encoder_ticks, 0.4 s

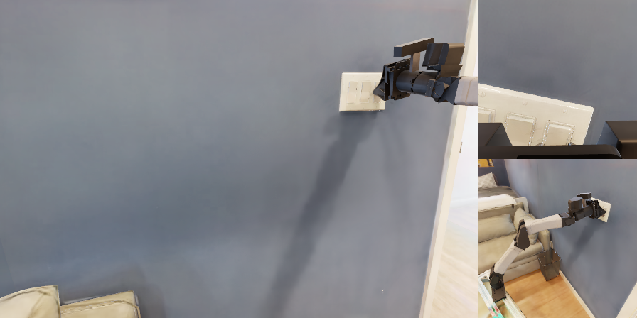R joints -10 134 138 6 -9 -12, 684 -97 396, 98 -1 17, -5 -97 23, 31. Camera -17 517 403, 95 -21 -24, -23 -97 -3
1938,3573,3618,2117,1944,1915,31

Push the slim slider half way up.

1931,3456,3425,2201,1937,1919,46
